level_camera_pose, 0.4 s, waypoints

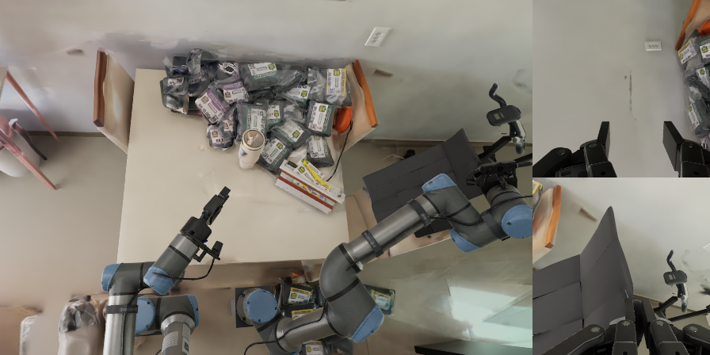R 859 811 431, 35 52 78, 82 -57 1, 9. L 38 915 322, 55 0 84, 0 100 0, 48. Camera 1494, 16 91 38, 98 -17 0
R715703358535552578582443501009 L510729330555500584500600500048

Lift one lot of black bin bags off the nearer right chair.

R715703357535552578582443501000 L510729331554500584500600500049
